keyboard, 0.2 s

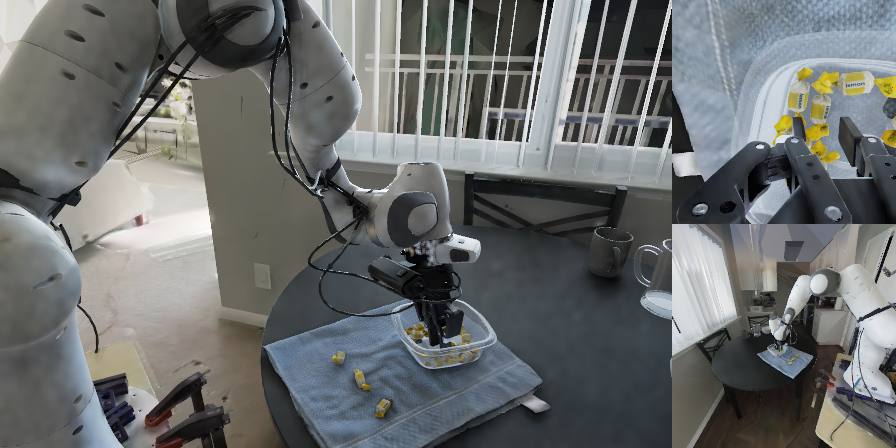R 197 561 683, 16 97 -20, -36 25 90, 30. Camera 602, 0 42 91, 100 0 0

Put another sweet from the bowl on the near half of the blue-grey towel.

> f4 s1 x2
